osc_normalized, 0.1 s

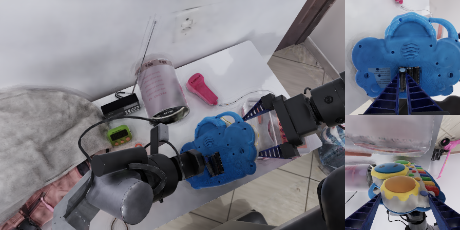R 264 -48 162, 15 69 -71, -98 21 0, 88. L 266 75 118, 8 -72 -69, -13 -69 71, 13. Camera 186 199 746, 33 -15 -93, -42 -91 0

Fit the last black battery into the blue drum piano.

[0.000, 0.000, 0.000, 0.000, 0.000, 0.000, 0.09, -0.009, 0.000, -0.001, -0.001, 0.005, -0.010, 1.00]
